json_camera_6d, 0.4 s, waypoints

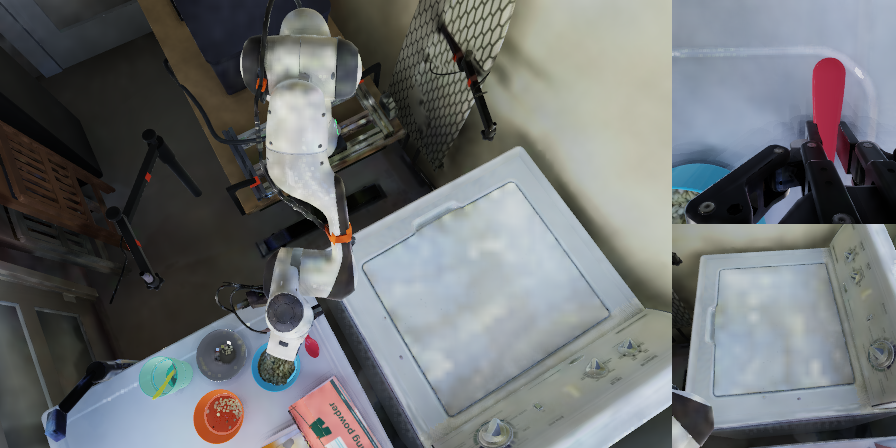R -92 252 1120, -1 27 96, 90 -43 12, 18. Camera 1158, 0 -30 -95
{"arm": {"position": [-0.092, 0.252, 1.120], "rotation": [-0.444, -0.864, 0.239, 0.896, -0.426, 0.124], "gripper": 0.018}}

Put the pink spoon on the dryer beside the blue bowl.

{"arm": {"position": [-0.095, 0.256, 1.121], "rotation": [-0.461, -0.848, 0.261, 0.887, -0.442, 0.132], "gripper": 0.034}}
